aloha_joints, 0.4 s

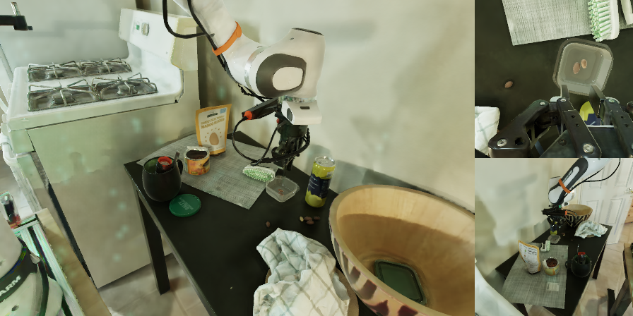R joints 7 27 -18 -111 12 137 65, 615 -104 110, 0 1 -100, 99 12 0, 31. Camera 102 -418 505, 61 59 -53, 72 -70 4
[0.128, 0.473, -0.314, -1.935, 0.215, 2.389, 1.135, 0.35]

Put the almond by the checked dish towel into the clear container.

[0.140, 0.411, -0.357, -2.146, 0.238, 2.525, 1.307, 0.35]
